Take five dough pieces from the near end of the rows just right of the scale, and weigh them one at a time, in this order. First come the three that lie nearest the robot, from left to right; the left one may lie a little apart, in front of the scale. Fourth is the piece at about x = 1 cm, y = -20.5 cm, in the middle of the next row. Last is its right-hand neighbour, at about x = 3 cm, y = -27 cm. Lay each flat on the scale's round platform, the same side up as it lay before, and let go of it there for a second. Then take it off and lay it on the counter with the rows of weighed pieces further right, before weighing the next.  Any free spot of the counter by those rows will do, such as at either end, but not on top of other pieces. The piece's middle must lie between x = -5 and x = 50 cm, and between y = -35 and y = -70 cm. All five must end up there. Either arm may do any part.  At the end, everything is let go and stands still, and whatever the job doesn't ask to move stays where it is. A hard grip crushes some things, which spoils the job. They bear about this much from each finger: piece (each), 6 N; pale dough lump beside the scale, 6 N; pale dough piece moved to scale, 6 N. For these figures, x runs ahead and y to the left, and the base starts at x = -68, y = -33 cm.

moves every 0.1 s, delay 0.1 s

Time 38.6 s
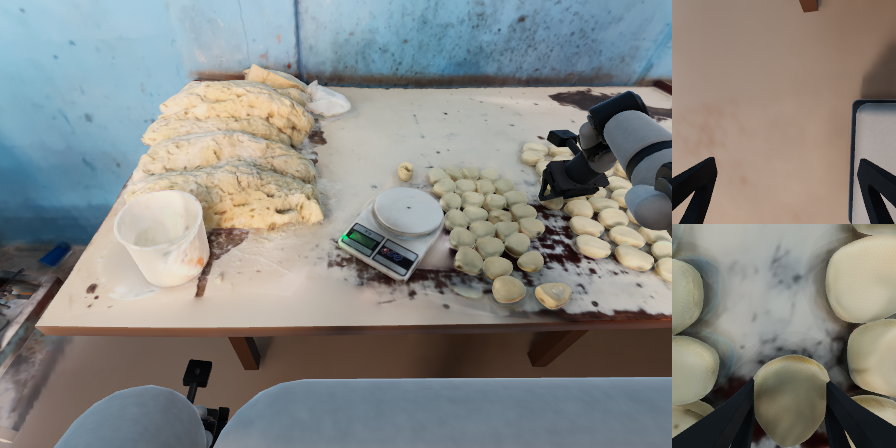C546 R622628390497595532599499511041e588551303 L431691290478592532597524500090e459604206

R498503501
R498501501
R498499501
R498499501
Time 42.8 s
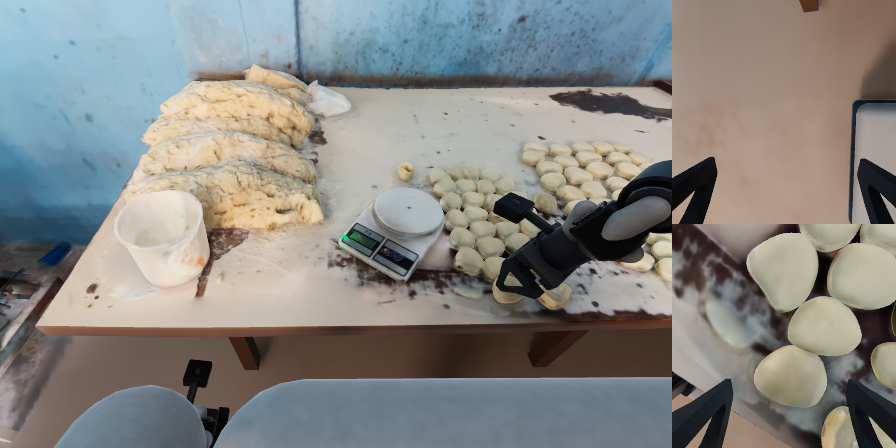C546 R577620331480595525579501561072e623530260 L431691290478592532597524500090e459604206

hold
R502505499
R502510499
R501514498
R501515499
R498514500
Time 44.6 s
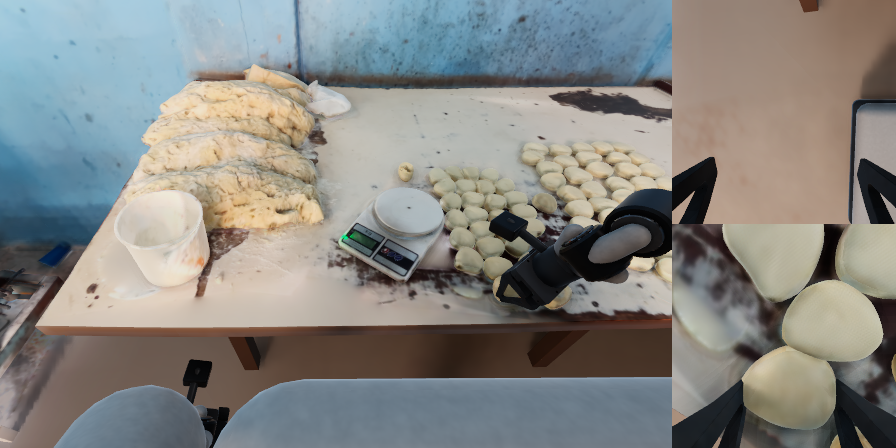C546 R578630330481595525579500561051e623535261 L431691290478592532597524500090e459604206

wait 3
R500493500
R500488500
R501479500
R500472500e497475494
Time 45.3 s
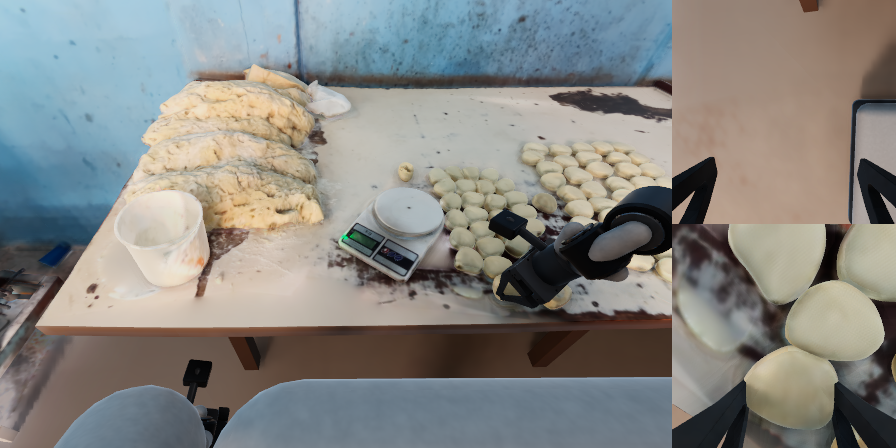C546 R578628330480595525579500561050e623534261 L431691290478592532597524500090e459604206

R497465505e496476497
R493459511
R478470532
R462486546
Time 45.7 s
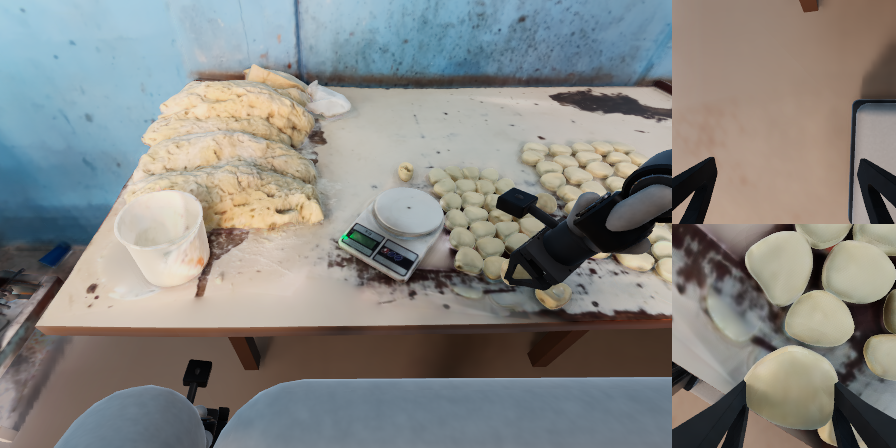C546 R577616332482595524580500560050e621529262 L431691290478592532597524500090e459604206

R451500552
R449502550501499502500
R450500552
R451498553e457517550
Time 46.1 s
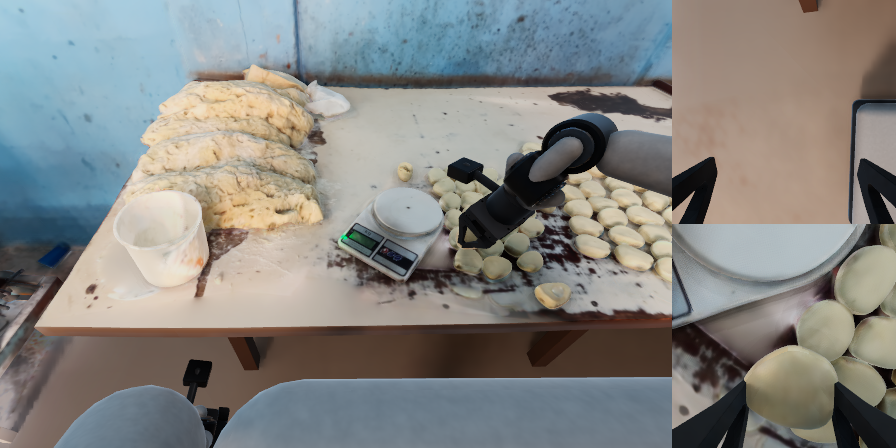C546 R563616349482595523580500560050e615542278 L431691290478592532597524500090e459604206

R455498547e456507544
R460496543501499500500
R466498530
R473499522
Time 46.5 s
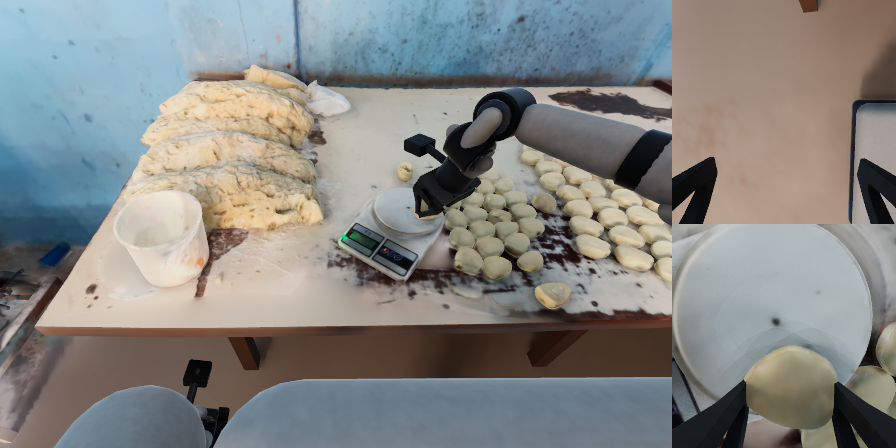C546 R545617370481595524580500560050e597548296 L431691290478592532597524500090e459604206

R486496513
R497495506
R500497500
R501497500
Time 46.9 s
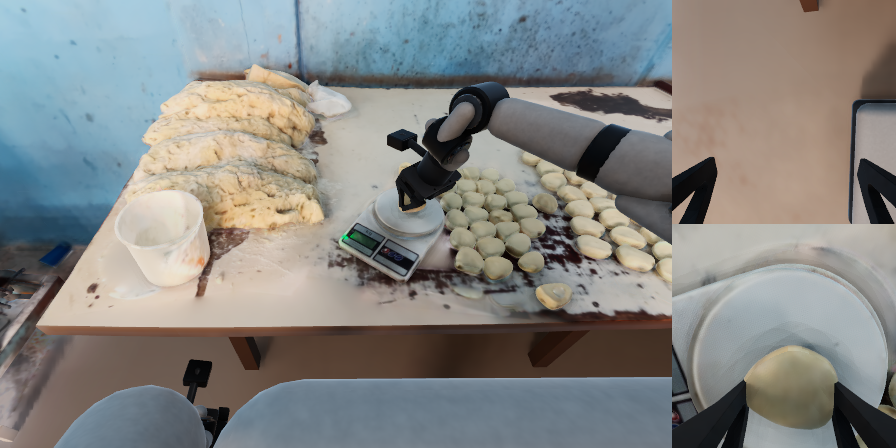C546 R539617374480595524580501560050e591549300 L431691290478592532597524500090e459604206

R500497501
R501497501
R501497501
R500498501
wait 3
R501502500
R501506500
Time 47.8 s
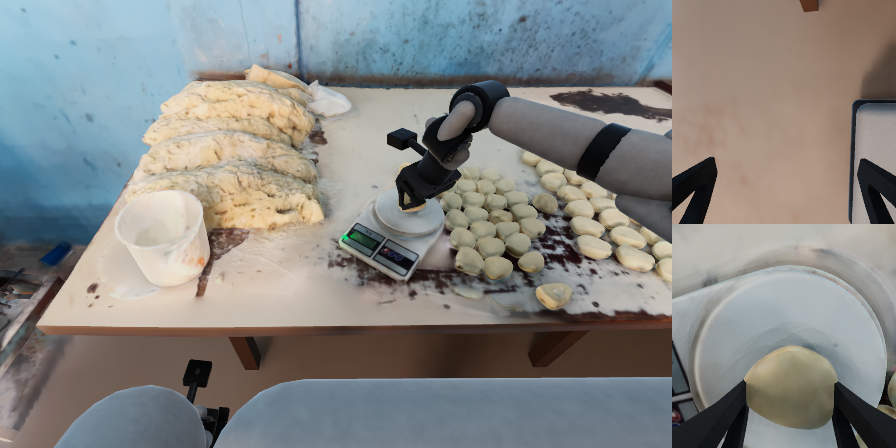C546 R539617374480595524580501560050e591549300 L431691290478592532597524500090e459604206

R500509499
R500510499
R499509499
R499509498
